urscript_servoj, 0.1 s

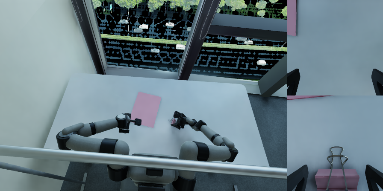R joints -31 61 -58 -90 28 -4 -38, 422 -177 26, 21 69 -70, 95 -30 -1, 72. L joints -55 74 -74 -142 -6 59 -58, 299 182 153, -1 0 -100, -100 -1 1, 89. Camera -108 45 1259, 52 2 -85, 8 -100 2
servoj([-0.5483, 1.0628, -1.0170, -1.5789, 0.4825, -0.0646, -0.6609]) # right
rq_move(52) # right
servoj([-0.9549, 1.2839, -1.2990, -2.4832, -0.0975, 1.0230, -1.0101]) # left
rq_move(2) # left

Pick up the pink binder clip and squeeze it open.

servoj([-0.5377, 1.0510, -1.0130, -1.5617, 0.4668, -0.0697, -0.6586]) # right
rq_move(50) # right
